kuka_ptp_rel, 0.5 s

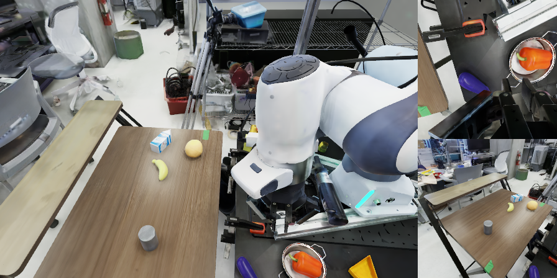R joints 30 -18 6 -166 17 142 -60, 245 203 154, -16 8 -98, -98 13 17, 20. Camera 361 471 626, 10 -73 -67, -99 -13 0

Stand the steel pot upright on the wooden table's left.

PTP_REL {A1 3.24, A2 11.05, A3 2.03, A4 -0.01, A5 5.44, A6 11.30, A7 -3.91}
GRIP(19.9)
